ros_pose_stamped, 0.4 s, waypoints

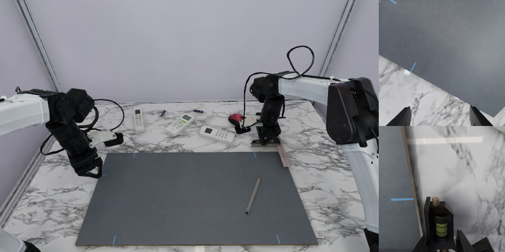R 439 -247 41, 1 1 -100, 100 -6 1, 28. L 270 301 122, 9 -15 -99, -86 -51 0, 61. Camera -186 36 656, 76 -2 -65, -3 -100 -1
right_pose: {position: {x: 0.4387, y: -0.2473, z: 0.0412}, orientation: {x: -0.727, y: -0.687, z: -0.005, w: 0.000}}
right_gripper: {position: 0.0283}
left_pose: {position: {x: 0.2702, y: 0.3014, z: 0.1216}, orientation: {x: 0.867, y: -0.491, z: 0.074, w: 0.042}}
left_gripper: {position: 0.0607}

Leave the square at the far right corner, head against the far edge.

right_pose: {position: {x: 0.4362, y: -0.2464, z: 0.0361}, orientation: {x: -0.727, y: -0.686, z: -0.001, w: 0.003}}
right_gripper: {position: 0.0000}
left_pose: {position: {x: 0.2698, y: 0.3020, z: 0.1208}, orientation: {x: 0.867, y: -0.491, z: 0.073, w: 0.041}}
left_gripper: {position: 0.0619}
